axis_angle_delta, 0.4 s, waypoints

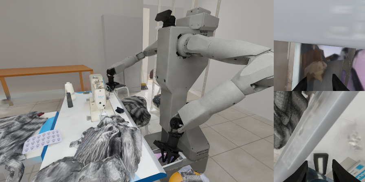R 470 -484 25, 0 0 -100, 82 58 0, 35. L 356 497 -60, 40 24 -89, 11 -97 -21, 35. Camera 684 955 537, -32 -88 -34, -94 34 0

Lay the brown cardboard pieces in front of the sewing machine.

right position: 0.2 0.1 -1.1; gripper: 3.7
left position: 0.1 0.4 -1.0; rotation: 0.93 0.30 -0.22 1.0; gripper: 3.5
